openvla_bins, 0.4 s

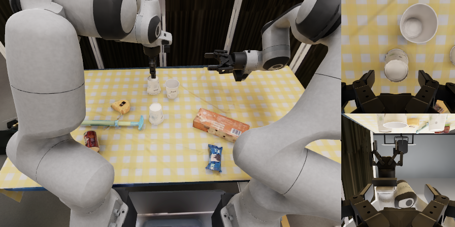R 162 -227 884, -100 2 -1, 2 75 -66, 85. L -81 -205 982, 0 65 76, 2 76 -65, 74. Camera 739, -1 -65 -76

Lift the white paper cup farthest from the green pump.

128 128 128 128 128 128 255 124 128 131 128 128 128 222
